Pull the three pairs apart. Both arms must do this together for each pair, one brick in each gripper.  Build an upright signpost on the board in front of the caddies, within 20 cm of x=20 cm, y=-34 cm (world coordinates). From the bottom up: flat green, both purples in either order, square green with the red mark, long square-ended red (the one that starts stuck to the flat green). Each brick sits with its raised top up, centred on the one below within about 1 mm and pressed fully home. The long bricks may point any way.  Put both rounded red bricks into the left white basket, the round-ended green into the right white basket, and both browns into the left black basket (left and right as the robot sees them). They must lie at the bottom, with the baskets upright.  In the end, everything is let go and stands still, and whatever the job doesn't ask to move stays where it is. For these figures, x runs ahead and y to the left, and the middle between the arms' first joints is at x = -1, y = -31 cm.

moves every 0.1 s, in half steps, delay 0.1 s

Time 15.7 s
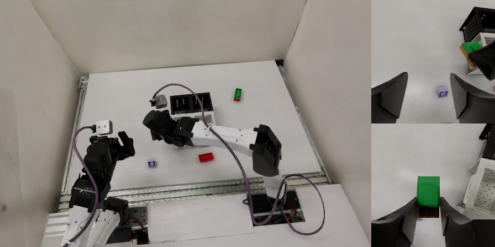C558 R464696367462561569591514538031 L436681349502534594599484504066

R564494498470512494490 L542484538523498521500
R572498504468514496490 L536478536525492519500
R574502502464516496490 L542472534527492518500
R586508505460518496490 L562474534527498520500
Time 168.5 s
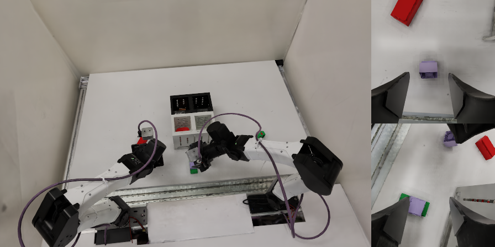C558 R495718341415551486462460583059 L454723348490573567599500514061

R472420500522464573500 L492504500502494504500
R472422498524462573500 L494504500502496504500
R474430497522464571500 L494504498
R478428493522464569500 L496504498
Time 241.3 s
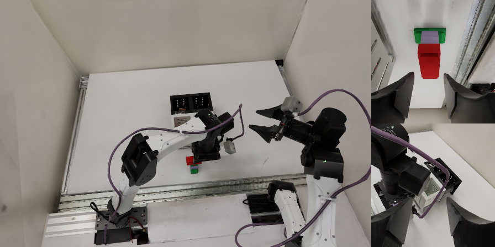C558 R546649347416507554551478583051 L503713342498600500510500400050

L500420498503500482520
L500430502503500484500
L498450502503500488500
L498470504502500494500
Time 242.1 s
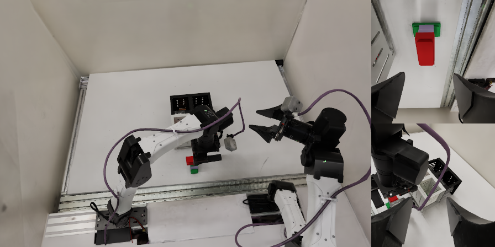C558 R546649347416507554551478583051 L503705341504600499510499400075

L500484506
L498492502
hold
hold
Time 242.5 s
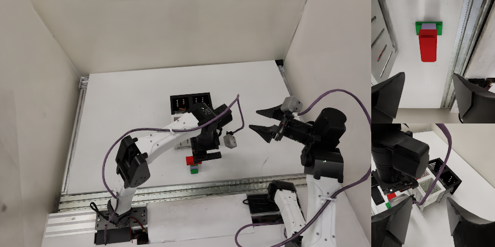C558 R546649347416507554551478583051 L503702342506600501511500401075

L502504500
L502504500
L502504500
L502504500
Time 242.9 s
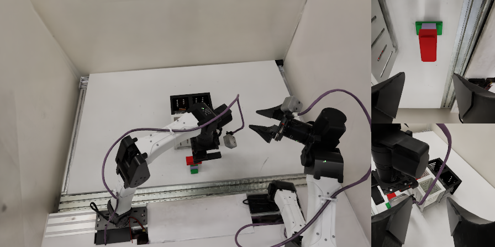C558 R546649347416507554551478583051 L503702342506600501510500401075

L502504500
L502504500
hold
hold
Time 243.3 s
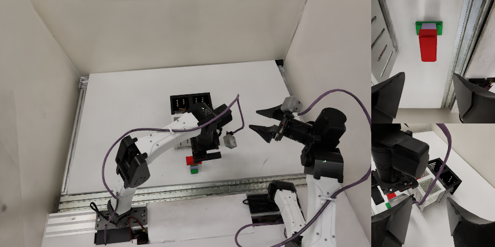C558 R546649347416507554551478583051 L503702342506600501510500401075

hold
hold
hold
hold
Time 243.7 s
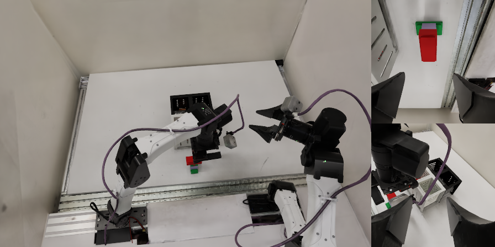C558 R546649347416507554551478583051 L503702342506600501510500401075

done
